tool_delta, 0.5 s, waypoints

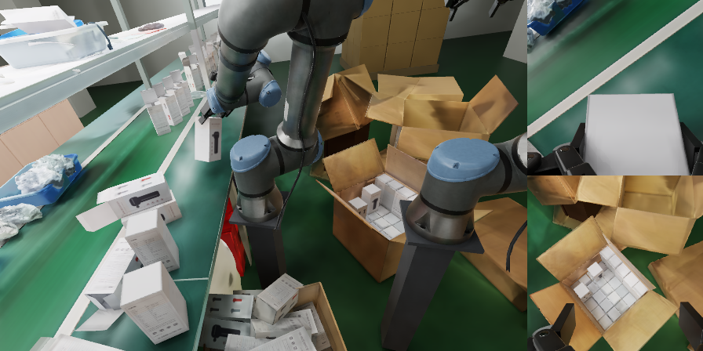R 555 138 825, 13 86 49, 96 1 -27, 88. L -262 375 897, -75 66 5, 42 42 80, 74. Camera 1314, -8 59 81, 99 13 0

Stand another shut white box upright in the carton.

L391626390479515522501
